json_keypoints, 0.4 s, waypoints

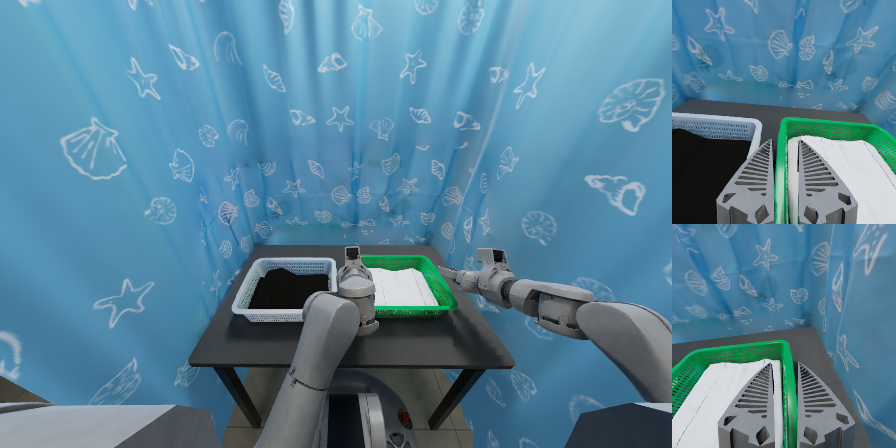R 394 -371 164, 84 7 -54, -1 -99 -14, 42. L 400 -37 168, 84 -6 -54, 0 -99 10, 43. Base. Camera -117 23 656, 86 0 -51, 0 -100 0
{"right": {"points": [293.2, -379.2, 228.9, 394.6, -340.6, 168.9, 393.7, -401.8, 160.0]}, "left": {"points": [298.8, -29.7, 232.3, 399.5, -68.0, 170.8, 399.8, -5.3, 164.5]}, "base": [0.0, 0.0, 0.000]}

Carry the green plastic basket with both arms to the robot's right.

{"right": {"points": [293.1, -379.1, 245.4, 394.5, -340.3, 185.6, 393.7, -401.8, 176.5]}, "left": {"points": [299.1, -29.8, 248.7, 399.8, -68.7, 187.3, 400.0, -4.9, 180.7]}, "base": [-0.1, 0.1, 0.000]}
